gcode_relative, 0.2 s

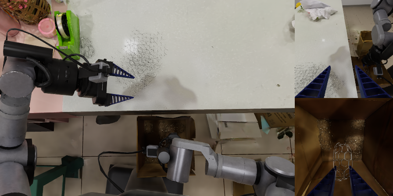R 183 -102 -168, 7 6 -100, 99 13 8, 30. L 344 69 170, 7 -91 -42, -100 -7 0, 57. Camera 213 12 804, 16 1 -99, 11 -99 1

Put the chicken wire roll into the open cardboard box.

T1 G91 G1 X-0.7 Y-2.1 Z-17.8 A-0.2 B0.1 C-0.1 S23.6
T2 G91 G1 X0.0 Y0.0 Z0.0 A0.0 B0.0 C0.0 S58.0
